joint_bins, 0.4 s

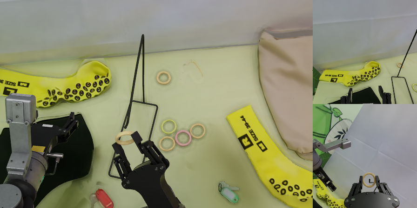R joints -11 21 -50 -118 -34 2 -30, 355 55 302, 83 44 35, 23 -83 50, 33. L joints 8 18 2 -126 -23 60 7, 464 218 164, 80 -12 -59, -16 -99 -1, 70. Camera 172 21 983, 35 -3 -94, -8 -100 0

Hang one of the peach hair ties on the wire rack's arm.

145 123 138 148 143 117 135 79 128 128 128 128 128 128 128 255
